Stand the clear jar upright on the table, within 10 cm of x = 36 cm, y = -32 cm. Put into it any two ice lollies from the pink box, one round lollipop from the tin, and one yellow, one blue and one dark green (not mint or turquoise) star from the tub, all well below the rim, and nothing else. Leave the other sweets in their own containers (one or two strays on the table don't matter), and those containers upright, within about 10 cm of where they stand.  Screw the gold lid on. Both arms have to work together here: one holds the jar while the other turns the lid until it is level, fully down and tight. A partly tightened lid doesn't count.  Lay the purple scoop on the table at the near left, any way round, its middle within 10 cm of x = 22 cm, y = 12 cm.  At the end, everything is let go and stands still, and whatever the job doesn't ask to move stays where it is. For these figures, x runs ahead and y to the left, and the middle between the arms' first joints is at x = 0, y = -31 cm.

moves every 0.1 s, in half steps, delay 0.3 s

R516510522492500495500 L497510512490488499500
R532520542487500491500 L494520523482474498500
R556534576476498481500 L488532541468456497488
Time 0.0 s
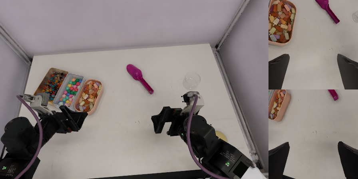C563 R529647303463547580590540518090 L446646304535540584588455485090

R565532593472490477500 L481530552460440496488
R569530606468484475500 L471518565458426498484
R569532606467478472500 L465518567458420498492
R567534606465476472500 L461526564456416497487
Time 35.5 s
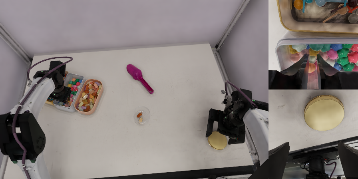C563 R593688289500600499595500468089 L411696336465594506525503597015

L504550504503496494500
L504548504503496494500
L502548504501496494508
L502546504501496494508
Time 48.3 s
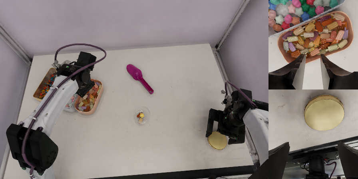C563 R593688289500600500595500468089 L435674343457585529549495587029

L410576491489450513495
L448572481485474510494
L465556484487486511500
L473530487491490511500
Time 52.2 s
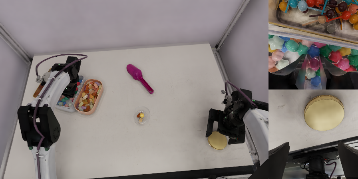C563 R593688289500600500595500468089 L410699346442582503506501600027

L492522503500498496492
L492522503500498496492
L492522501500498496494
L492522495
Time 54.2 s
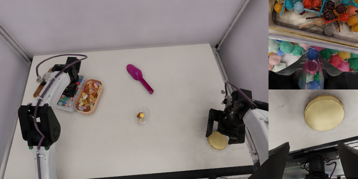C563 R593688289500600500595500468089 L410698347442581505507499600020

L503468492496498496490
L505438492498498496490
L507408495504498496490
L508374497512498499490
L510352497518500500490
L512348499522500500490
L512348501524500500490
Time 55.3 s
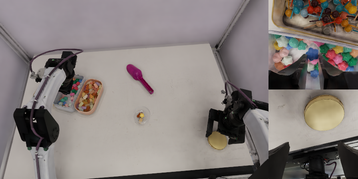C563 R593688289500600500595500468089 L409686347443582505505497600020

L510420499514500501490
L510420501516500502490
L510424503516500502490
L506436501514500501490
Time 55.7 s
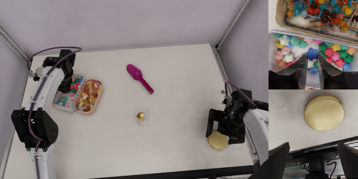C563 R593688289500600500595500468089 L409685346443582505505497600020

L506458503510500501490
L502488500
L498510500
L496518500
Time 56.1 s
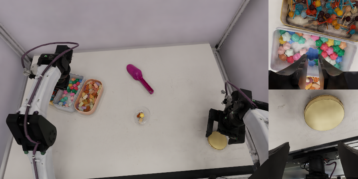C563 R593688289500600500595500468089 L410674347443581512505489599020

L496518500
L498518500
L500518500
L500518500
L498518498
L498518498
L500516498
L502516498
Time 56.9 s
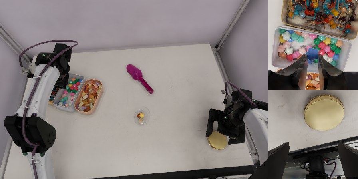C563 R593688289500600500595500468089 L410673346443581512505489599020

L500512500
L500506500
hold
hold
L500496502
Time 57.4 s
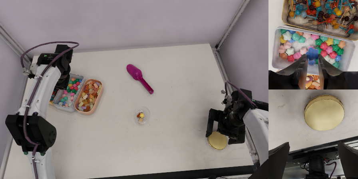C563 R593688289500600500595500468089 L410675346442581510505491599020

L500496502
L500496502
hold
L502496502
L500496502
L500496502
hold
L525496495498516500490
L549496489496532500490
L589494475490556499490
L620474470492576497490
L639452474499588494490
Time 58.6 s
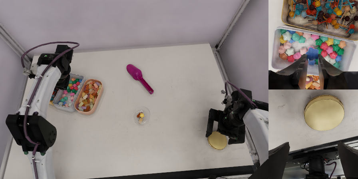C563 R593688289500600500595500468089 L412678345442581510508494599020

L645446477499594490490
L645456477497596490490
L645470475491598489490
L646480469487598491490
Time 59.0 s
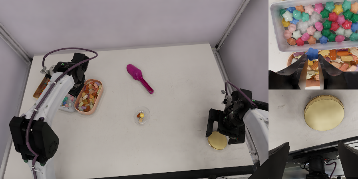C563 R593688289500600500595500468089 L428678340447582521540503592020

L646480467487598489490
L649476463487600489490
L649472459487600489490
L649470459487602489490
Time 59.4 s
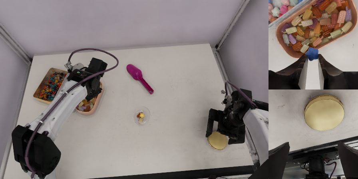C563 R593688289500600500595500468089 L450676335462585536576507564020

L651468461487602487490
L656464466488602485490
L658468468488602485490
L655488460481602490490
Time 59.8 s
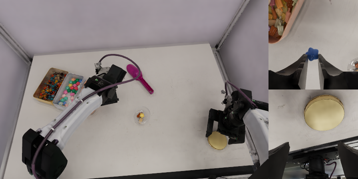C563 R593688289500600500595500468089 L475677327484590540598510516020

L650504449476602496490
L624536451478588496490
L597562454480574496490
L554582463484550496490
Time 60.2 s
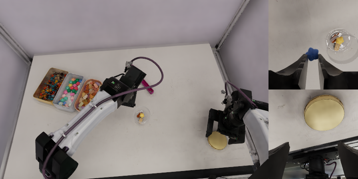C563 R593688289500600500595500468089 L496672324505592540597506475020

L530592483491530493490
L517588496495516491490
L520570504499512488490
L527530513504508484490
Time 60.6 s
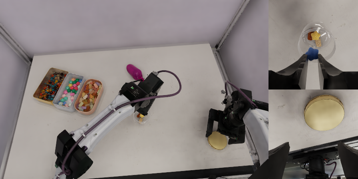C563 R593688289500600500595500468089 L510681317513595529583505445019

L529510515504508484490
L525500511501506486514
L520500504499506488510
L516500502499506490509
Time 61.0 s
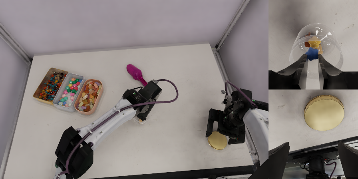C563 R593688289500600500595500468089 L509692317513595527581505442019

L516500502497506490500
L512502501497504492500
L508502499499504494500
hold
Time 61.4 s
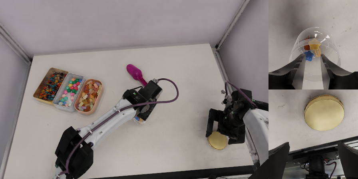C563 R593688289500600500595500468089 L511691317515595528581504441029

L498502502
L496500502
L496498502
L496498502
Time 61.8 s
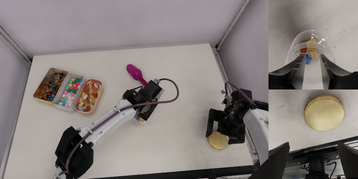C563 R593688289500600500595500468089 L512692317519594527580501440029

L498498500
L498496500
L498494500
L498496500
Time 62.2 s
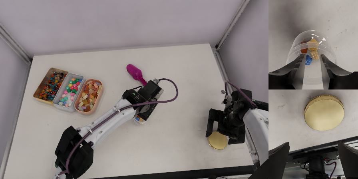C563 R593688289500600500595500468089 L512692317519595526580501440029

L498496500
L498464500
L500430500
L481388508502492498500
L464356518504486496500
L411388529504468498500
L364424536502454498500
L333452541504442496500
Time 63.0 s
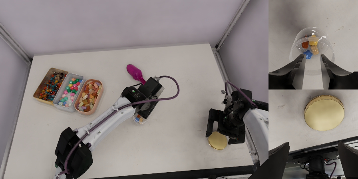C563 R593688289500600500595500468089 L512683319520594528580500440029

L328468549509438495500
L343474558513438493500
L357474564517440492500
L360476566519440492500
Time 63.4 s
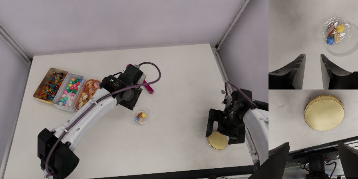C563 R593688289500600500595500468089 L491676324514595529591500458029

L354476565519440492500
L352474565519438492500
L350472565519438494500
L351472563519440494500
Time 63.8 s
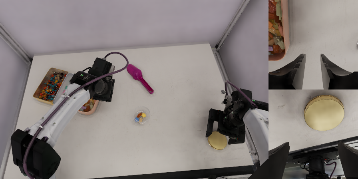C563 R593688289500600500595500468089 L466676332505594535599500487029

L351474561517440496500
L351476563517440496500
L350478569517440496500
L349484575517440496500
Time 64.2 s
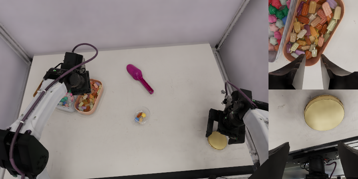C563 R593688289500600500595500468089 L437675341495592540598497521029

L348496573513438495500
L356514566506442497500
L365526558502444496500
L410558539492460495495
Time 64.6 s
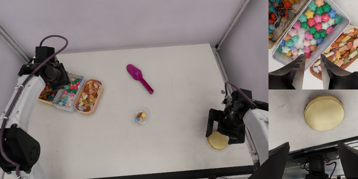C563 R593688289500600500595500468089 L415672349485589543589492545029

L452584521484474494495
L487584505482486496494
L504572502484492496500
L506534505492494499500
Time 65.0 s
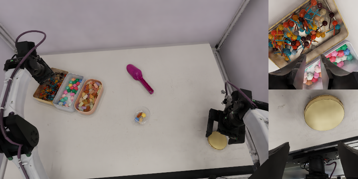C563 R593688289500600500595500468089 L393679359477589539574490567025

L505508509
L505496511
L505494511
L505496509
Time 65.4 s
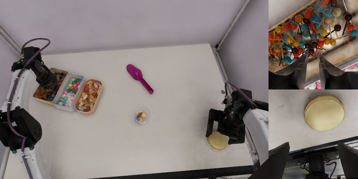C563 R593688289500600500595500468089 L393689358478592532572494569022

L503498506
L502504500
L504508498
L502506498
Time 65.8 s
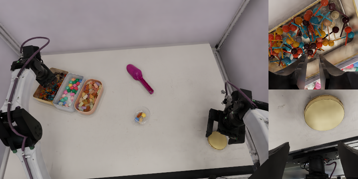C563 R593688289500600500595500468089 L392687359477591533571493570022

hold
hold
L500496502
L500496502
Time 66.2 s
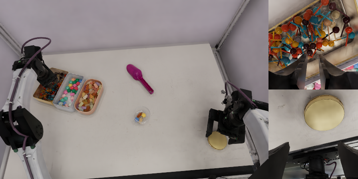C563 R593688289500600500595500468089 L393689359477592532571494570022

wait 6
L498506504
L497516506
L497524508
L499534508
L500544504
L500552500
L500556496
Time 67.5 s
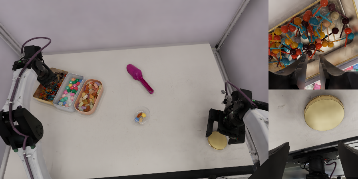C563 R593688289500600500595500468089 L393688360476591533571493570022

L500554496
L502552496
L502552496
L503546494
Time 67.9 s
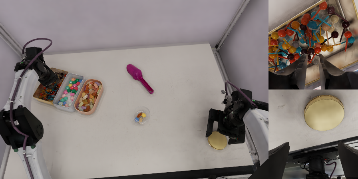C563 R593688289500600500595500468089 L393692361476591534571493570022

L501540494
L501532492
L501528492
L503528492494500499495
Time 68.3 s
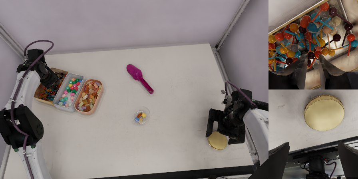C563 R593688289500600500595500468089 L392695361476591534571493570022

L503528492494500499495
L503526492494500499492
L503522490496500498495
L505518490496502498484
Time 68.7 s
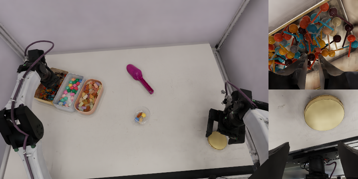C563 R593688289500600500595500468089 L392695361476591534571493570020

L505518490494502497486
L507516491494502495489
L507516491494502495489
L509492491494502495489
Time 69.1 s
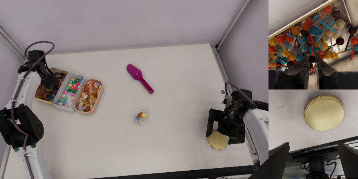C563 R593688289500600500595500468089 L391696361474590534570494571012

L509470489494502495490
L509440489498502496490
L507408491504502496490
L507382495512502499490
L506358501520502500490
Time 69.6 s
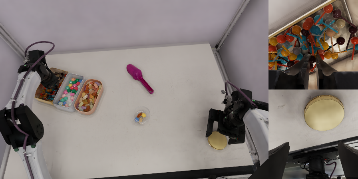C563 R593688289500600500595500468089 L392696360475591532570495571012

L506352505524502502490
L503346508526502503490
L503366510524502502490
L503394506520502502490
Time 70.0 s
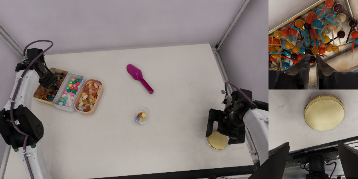C563 R593688289500600500595500468089 L392690358475592531571495571012

L506420503514502499490
L506430501512502499490
L504430500512502499490
L504428502514502499490
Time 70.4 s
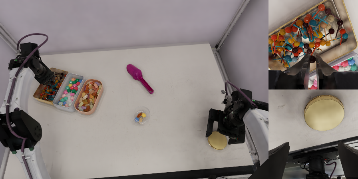C563 R593688289500600500595500468089 L392682360474590536571492570012

L504430504514502501490
L503438506514502501490
L501462506510502501490
L500494502
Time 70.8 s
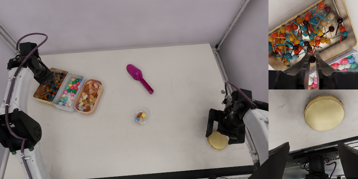C563 R593688289500600500595500468089 L393680359475590536571491570012

L500518500
L500526500
L500526500
L500526500
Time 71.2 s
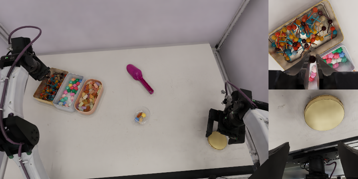C563 R593688289500600500595500468089 L393670360474587543571487569012

L500524500
L498524500
L498524500
L498524500
L500520500
L500514500
L500506500
